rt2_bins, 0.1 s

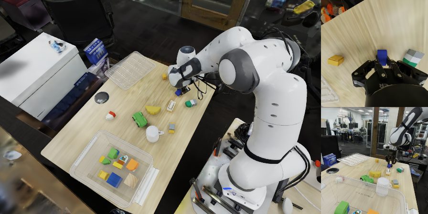R 499 -289 20, -1 0 -100, -96 27 1, 32. Camera 203 311 939, 31 -40 -86, -79 -61 0

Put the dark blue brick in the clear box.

0 128 143 144 128 127 131 255
